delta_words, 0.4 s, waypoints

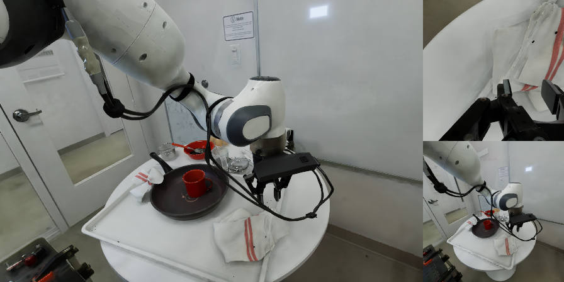R 100 448 500, 0 100 1, -99 0 -16, 42. Camera 584, -6 43 90, 99 15 0

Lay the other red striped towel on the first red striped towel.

R right 2 down 1 tipaway 0 open 1
